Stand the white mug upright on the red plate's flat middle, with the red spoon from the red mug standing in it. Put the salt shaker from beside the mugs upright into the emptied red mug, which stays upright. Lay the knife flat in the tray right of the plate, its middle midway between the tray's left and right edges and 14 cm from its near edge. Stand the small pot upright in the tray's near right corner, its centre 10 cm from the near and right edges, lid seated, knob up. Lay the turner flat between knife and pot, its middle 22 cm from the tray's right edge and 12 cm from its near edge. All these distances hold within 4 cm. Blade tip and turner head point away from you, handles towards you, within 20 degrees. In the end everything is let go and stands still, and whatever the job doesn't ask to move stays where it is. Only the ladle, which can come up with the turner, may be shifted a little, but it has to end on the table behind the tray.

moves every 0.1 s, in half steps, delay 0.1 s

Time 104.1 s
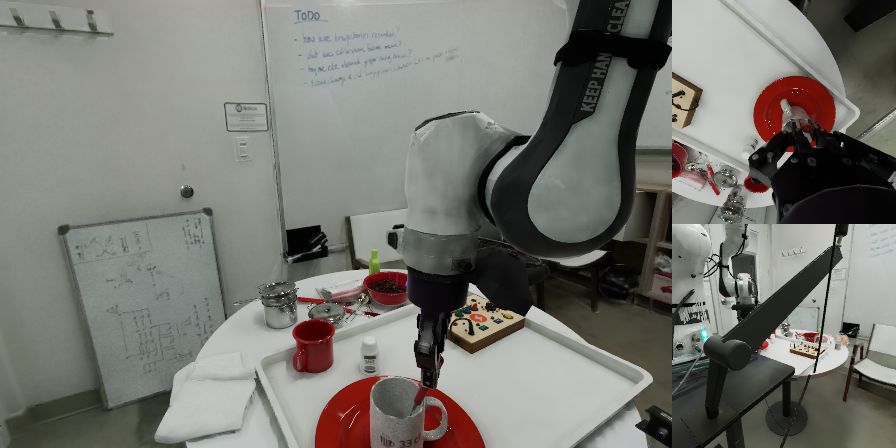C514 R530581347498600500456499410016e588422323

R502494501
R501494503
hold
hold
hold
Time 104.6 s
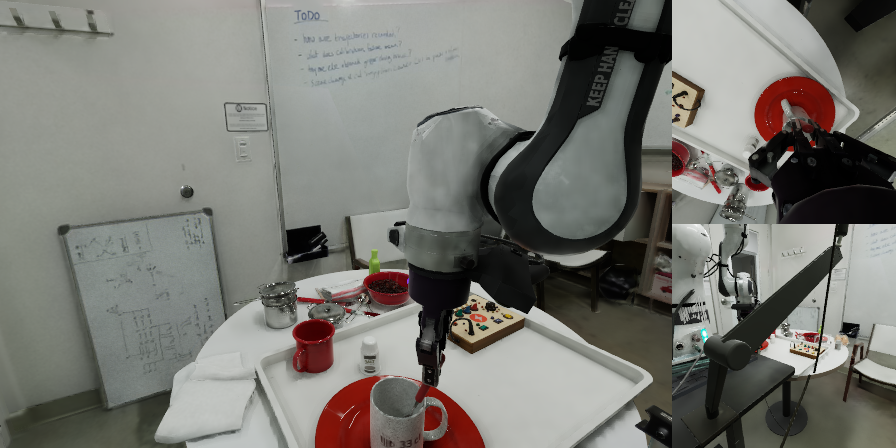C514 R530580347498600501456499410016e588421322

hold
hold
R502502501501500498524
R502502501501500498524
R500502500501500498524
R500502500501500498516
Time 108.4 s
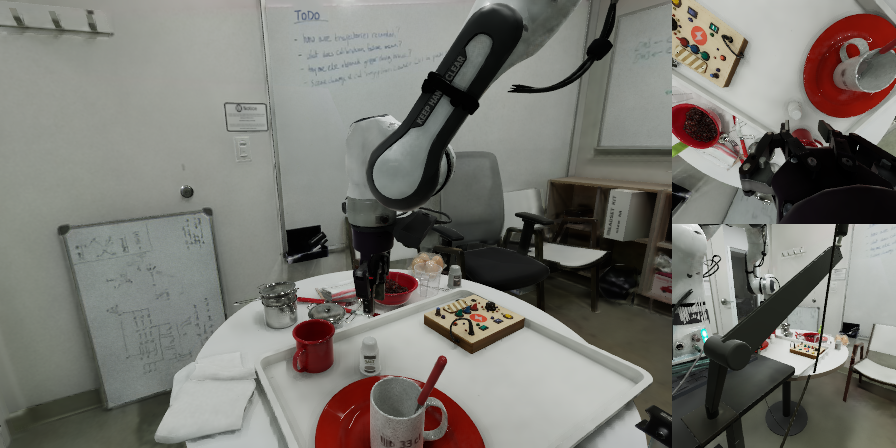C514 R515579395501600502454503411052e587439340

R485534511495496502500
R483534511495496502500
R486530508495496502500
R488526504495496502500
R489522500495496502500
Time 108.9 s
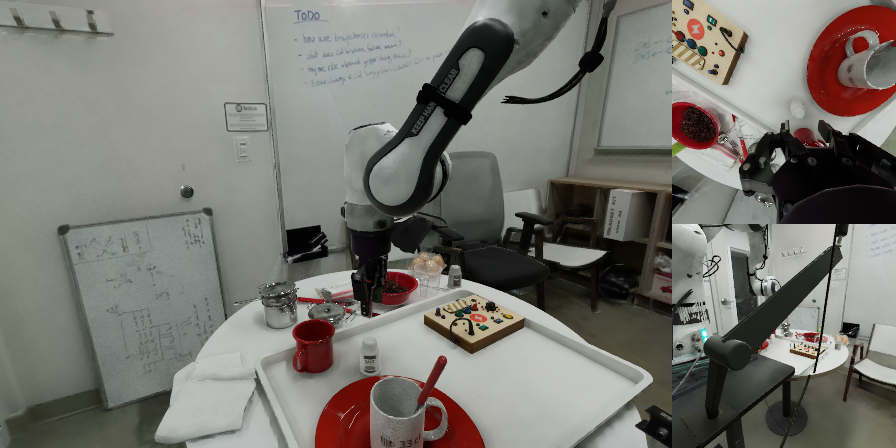C514 R515582397501600502455502411052e586442342

R489518500495496502500
R490518498495496502500
R491516496
R493512497
R494506498
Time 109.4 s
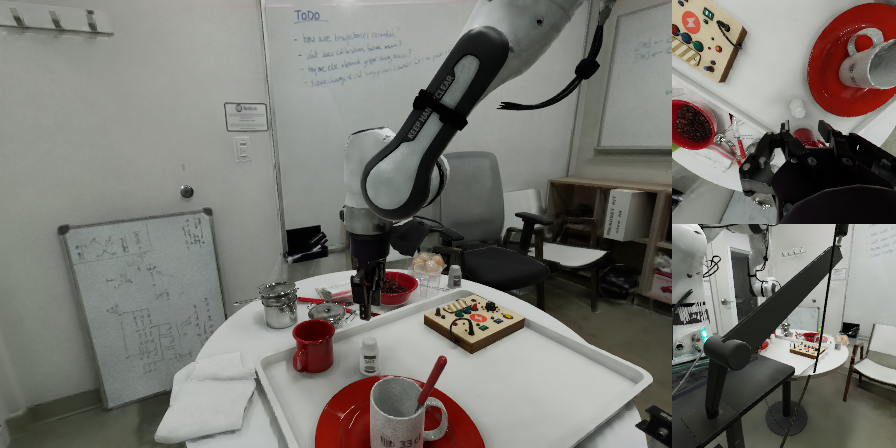C514 R514584397500600501456500410052e586443343

hold
hold
hold
hold
hold
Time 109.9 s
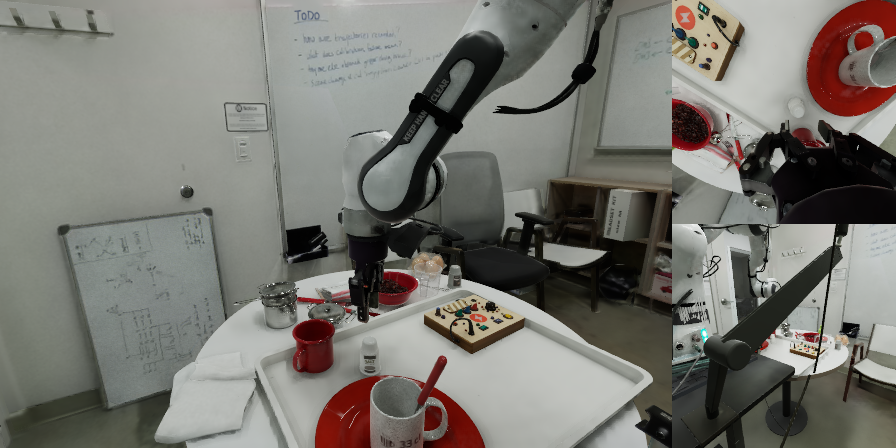C514 R513585397499600500456499410052e585445343

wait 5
R503522499
R503546499
R501566498
R496576499
R490574505
R483564511
R482552514505502504500
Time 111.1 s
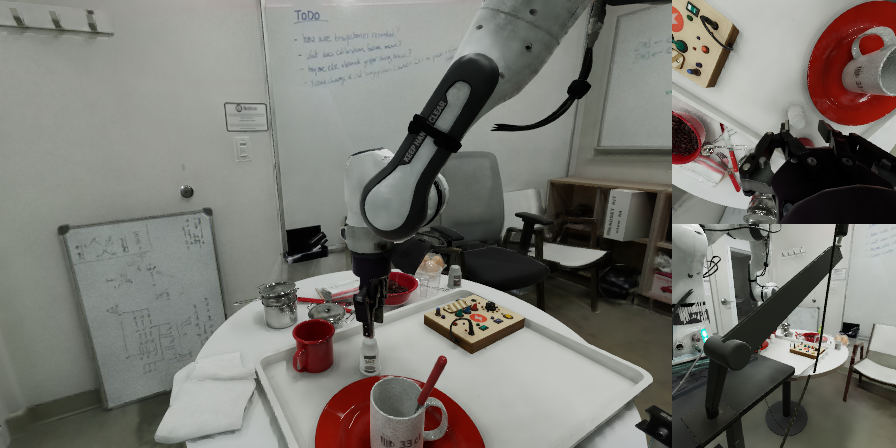C514 R515593395502600498456499410052e583449344

R482544514505500504500
R484538515507500505500
R484534513507500505500
R484534513507500505500
R485534511505500504500
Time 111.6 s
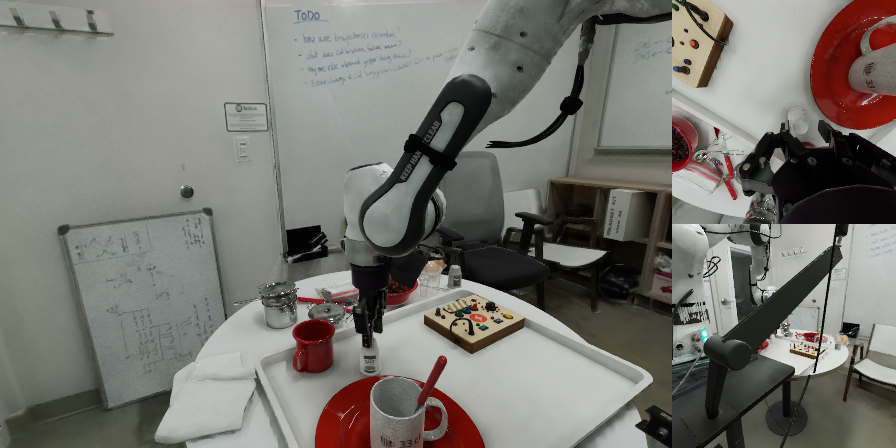C514 R515599395502600497456499410052e581454346

R485532511505500504500
R487528512504500506500
R487522512507500505500
R487518512507500505500
R487516512507500505500
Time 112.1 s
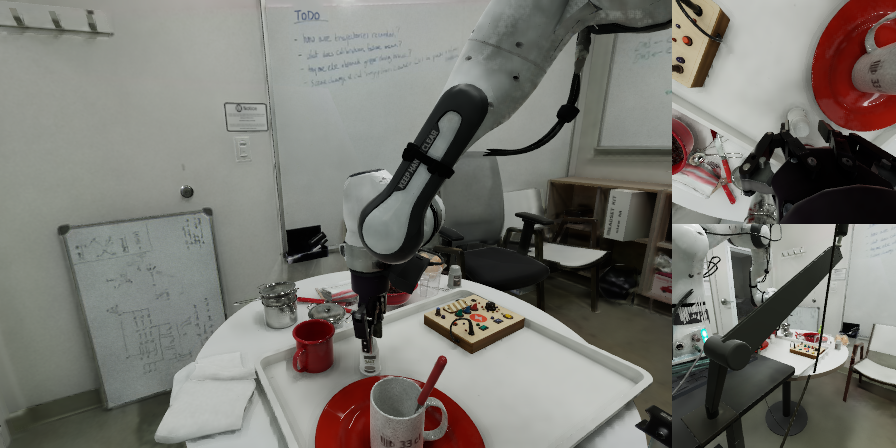C514 R515601396502600497456498410052e581456346

R488514510505500504500
R488514510505500504500
R490514509505500504500
R493512506
R497508503
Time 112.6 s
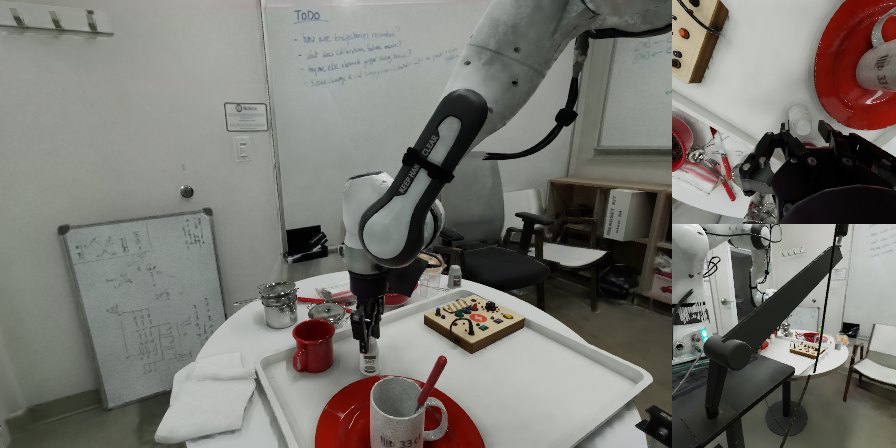C514 R513603397500600499457499410052e580457346

hold
hold
R502494501
R502494501
R503496499
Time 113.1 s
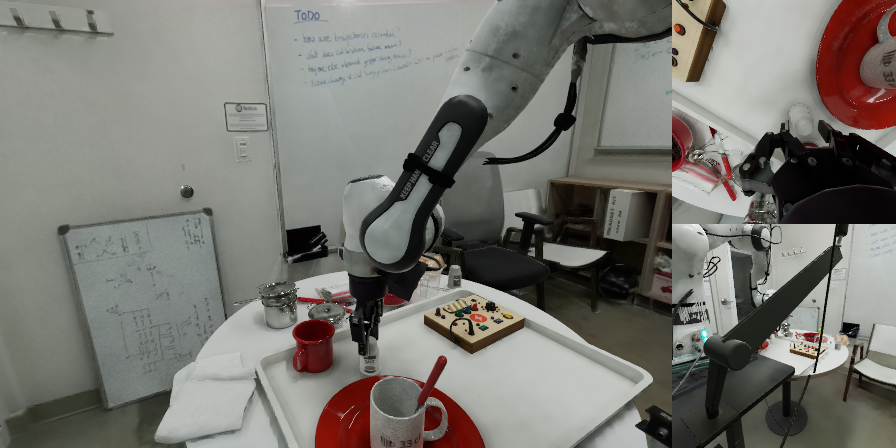C514 R513604397500600500456500410052e580458347

R503496497
R503496497
R503496497
R503496497
R503496497
R503496497500500500460
R503496497500500500460
R503496497500500500460
R503496497500500500460
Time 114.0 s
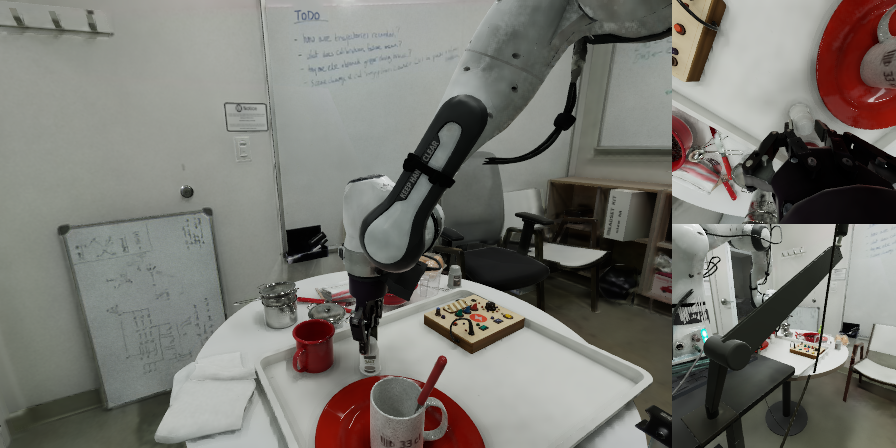C514 R513603397500600500456500410037e580458347

R503498497498500499465
R503498497498500499465
R503498497500500500465
R503498499
hold
hold
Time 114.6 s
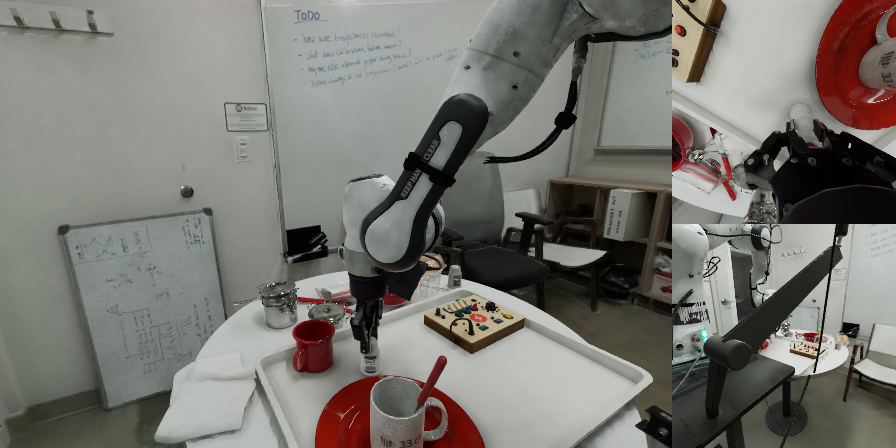C514 R513603397500600500456500410034e580457347

hold
R500484500
R500468500
R500438500
R499414497
R500380494
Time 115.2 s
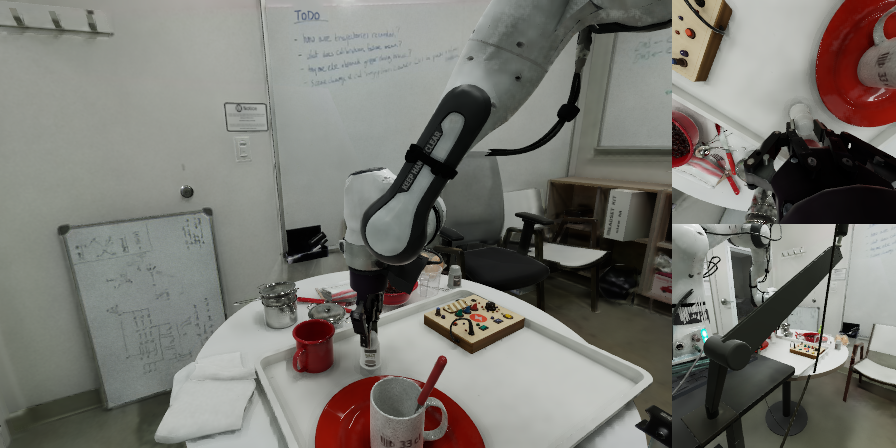C514 R513599398499600501456501410034e581454346

R502354488
R478374492494502498490
R453402495493502497490
R432438498493500497490
R413476504492500499490
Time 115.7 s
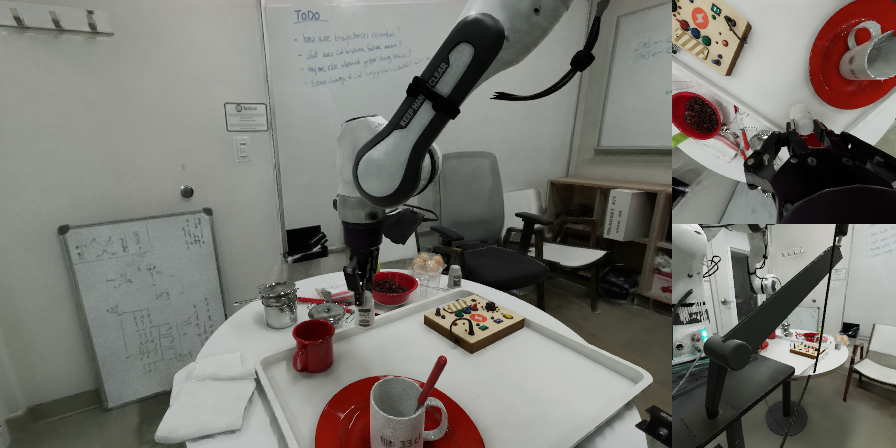C514 R510577400500600503456503410034e585442341

R401502512494502500490
R400518516493502502490
R406528518493502502490
R426530515493502502490
R436528517493502502490
